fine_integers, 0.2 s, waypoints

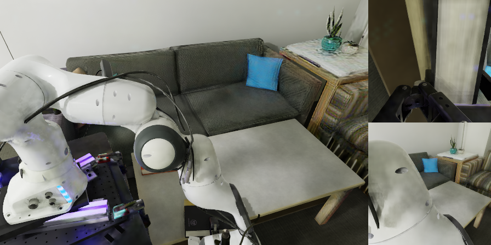R 447 -185 39, 39 77 -51, 21 46 86, 64. Camera 124 -558 971, 36 69 -62, 89 -46 0
44702,-18458,3889,5622,24775,14062,6389

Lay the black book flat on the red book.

45173,-18237,9847,4792,24524,15067,2322
